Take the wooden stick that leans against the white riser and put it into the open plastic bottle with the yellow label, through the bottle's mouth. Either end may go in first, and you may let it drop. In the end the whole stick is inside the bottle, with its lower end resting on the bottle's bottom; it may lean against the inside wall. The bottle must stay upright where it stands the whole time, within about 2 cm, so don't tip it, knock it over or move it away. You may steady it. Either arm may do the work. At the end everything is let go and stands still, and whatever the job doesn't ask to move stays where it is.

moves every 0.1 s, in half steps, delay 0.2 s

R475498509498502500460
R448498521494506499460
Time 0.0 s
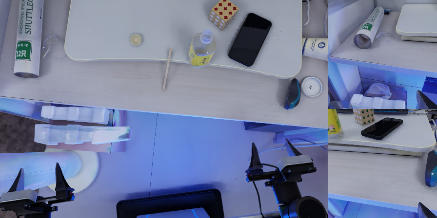C581 R566678257486529595599507512088 L418672241485522596599500516087

R440484530498512502462
R442470536504518504481
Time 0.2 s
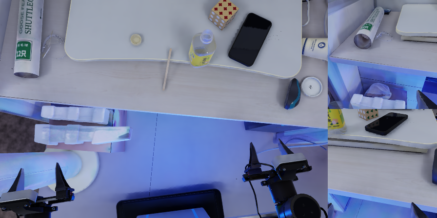C581 R562680258485533593599506514064 L418672241485522596599500516087

R440470536503516506492
R465476524505512507500
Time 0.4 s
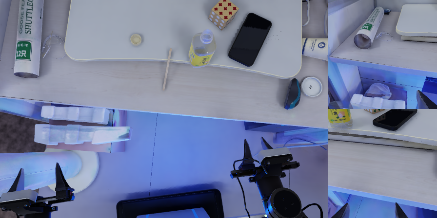C581 R555681260487537592599505512040 L418672241485522596599500516087

R465480524503512506500
R451486527498512504500
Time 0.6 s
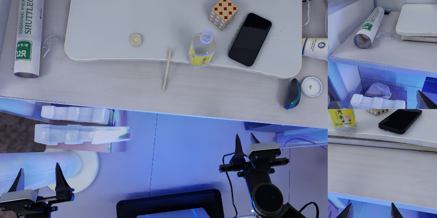C581 R549679262489537592599505510036 L418672241485522596599500516087

R434486531496512504500
R436488533496512504500
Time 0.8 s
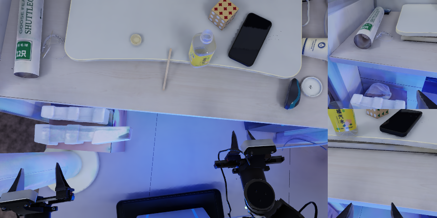C581 R546679265492538592600505507036 L418672241485522596599500516087

R438492532496512502500
R440494530496512502500
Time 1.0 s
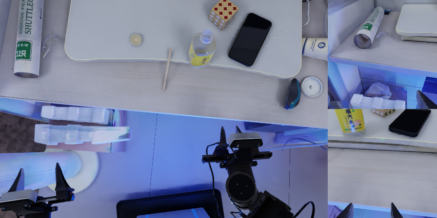C581 R538678268494541591600506504036 L418672241485522596599500516087

R466494520498510500500
R466496520496510500500
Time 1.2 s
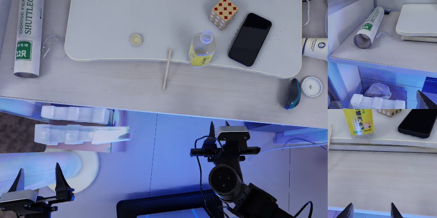C581 R532678271495543590600506502036 L418672241485522596599500516087

R453496527494512499500
R438498532494510499500
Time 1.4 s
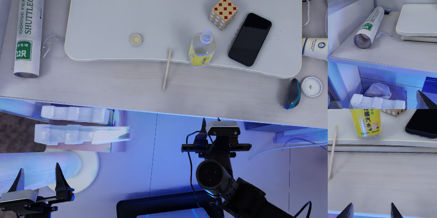C581 R527678273497544590600507500036 L418672241485522596599500516087

R466498518498508498500
R468498521496510498500
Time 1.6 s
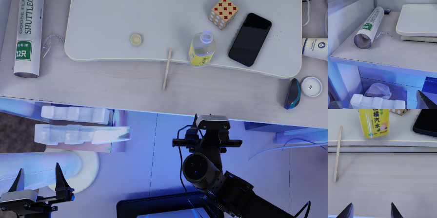C581 R521678276499546589600507497036 L418672241485522596599500516087

R455496529496512498500
R442500536494510499500
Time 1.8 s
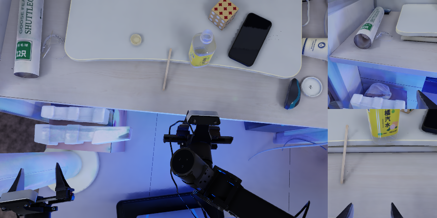C581 R517678277500548588600507496036 L418672241485522596599500516087

R470500521496508498500
R471500523496508498500
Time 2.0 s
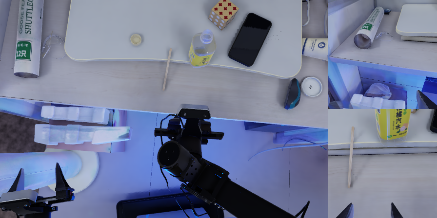C581 R511679281503550587600507493036 L418672241485522596599500516087

R465502530496508498500
R462504532496508498500
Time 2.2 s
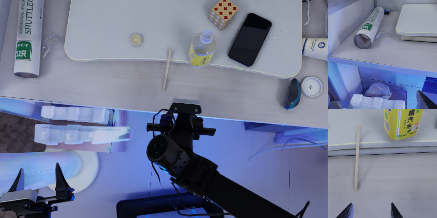C581 R507679283504551586599507491036 L418672241485522596599500516087

R473502525496508498500
R484500516498506498500
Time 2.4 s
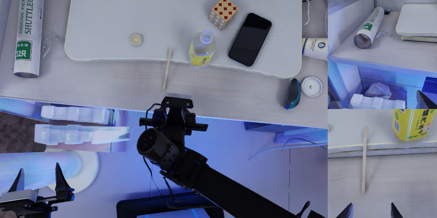C581 R502680286505553585599506490036 L418672241485522596599500516087

R492502515498506498500
R496504518
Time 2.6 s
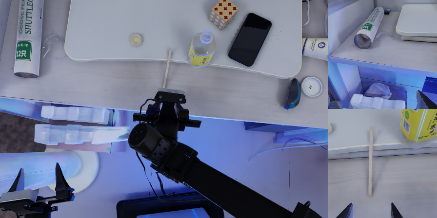C581 R499681288507554584599506488036 L418672241485522596599500516087

R496502518
R498502516498504498500
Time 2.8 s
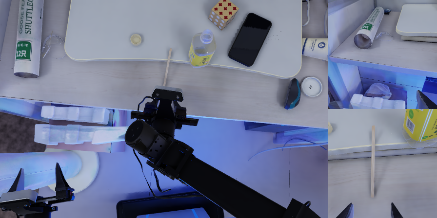C581 R498681289508555583599506487036 L418672241485522596599500516087

R496500516
R497502514
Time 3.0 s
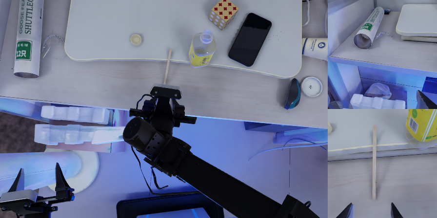C581 R497682291509555583599505486036 L418672241485522596599500516087

R497502514
R497500512498502500500
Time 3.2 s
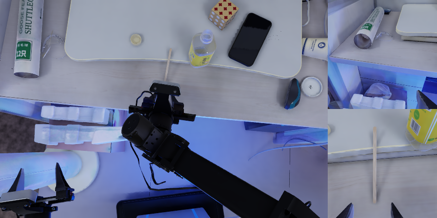C581 R497683292510556583599505485036 L418672241485522596599500516087

R499496506
R504496502
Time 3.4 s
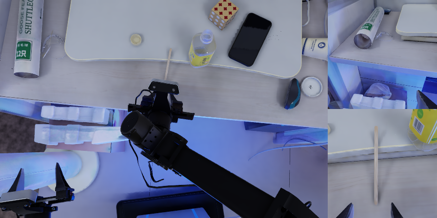C581 R496684293510556582599505485036 L418672241485522596599500516087

R504496500
R504494500
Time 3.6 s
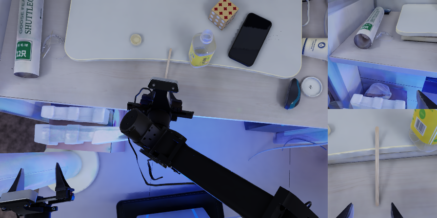C581 R496684294510556582599505484036 L418672241485522596599500516087

R504494500
R502496502
R502494502
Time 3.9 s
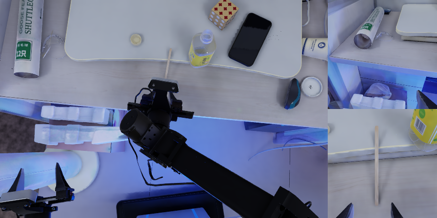C581 R496684294510557582599505484036 L418672241485522596599500516087

R502494502
hold
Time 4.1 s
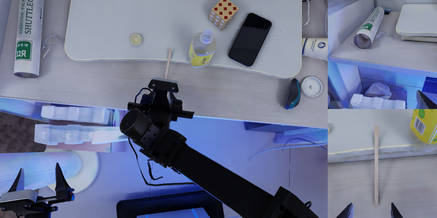C581 R496684294510557582599505484036 L418672241485522596599500516087

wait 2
R504510521
R508522541
R506536557
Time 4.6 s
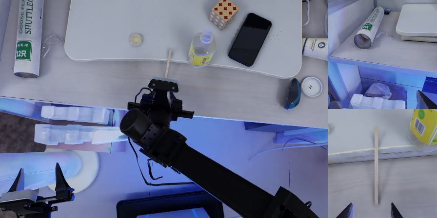C581 R496683294510557582599505484036 L418672241485522596599500516087

R502542555
R497536546
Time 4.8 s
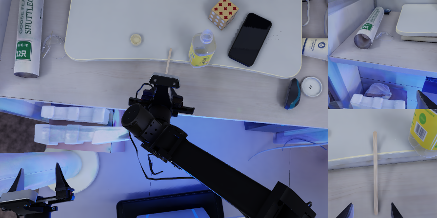C581 R498685299512556582598505483036 L418672241485522596599500516087

R494528534
R493524527
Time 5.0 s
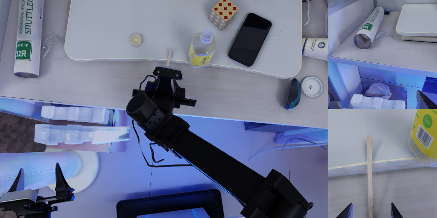C581 R499689304513556582598504482036 L418672241485522596599500516087

R493520523
R494520519
